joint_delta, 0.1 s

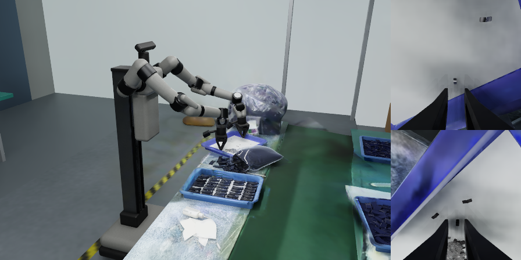R joints -44 -11 -63 -51 -70 -54 -63, 405 133 23, 1 -1 -100, -34 94 -1, 18. L joints -30 44 -24 -71 -66 -52 -59, 492 350 34, 10 7 -99, -54 84 1, 17. Camera 906 -1720 836, -32 88 -34, 94 34 0

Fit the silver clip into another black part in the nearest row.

R503495502507492498505501 L500500500500500500500501
